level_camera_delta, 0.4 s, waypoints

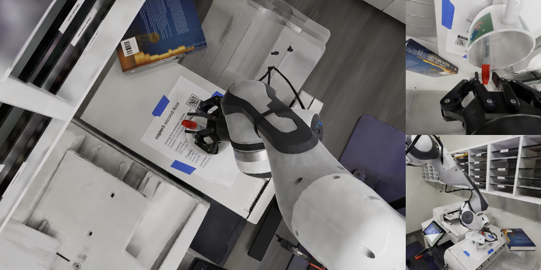R -38 999 91, -71 69 11, -14 1 -99, 39. Camera 1117, -1 100 6, 100 1 0

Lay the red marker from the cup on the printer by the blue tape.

R494504498499501501500
